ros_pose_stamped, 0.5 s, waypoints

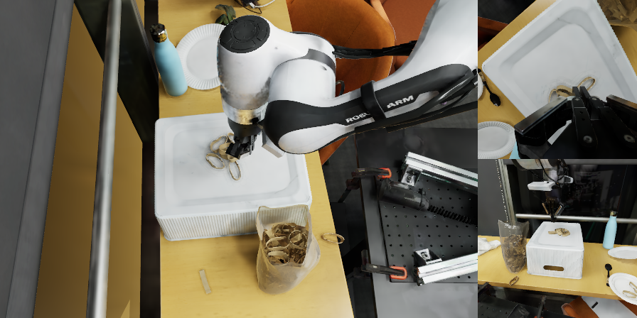R 651 -59 248, -2 -1 -100, 43 90 -2, 7. Camera 640 332 985, 4 -44 -90, -100 -6 -1
pose: {position: {x: 0.6508, y: -0.0594, z: 0.2475}, orientation: {x: -0.219, y: -0.976, z: 0.009, w: 0.011}}
gripper: {position: 0.0074}

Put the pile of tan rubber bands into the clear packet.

pose: {position: {x: 0.6697, y: -0.0773, z: 0.2354}, orientation: {x: -0.262, y: -0.965, z: -0.001, w: 0.003}}
gripper: {position: 0.0072}
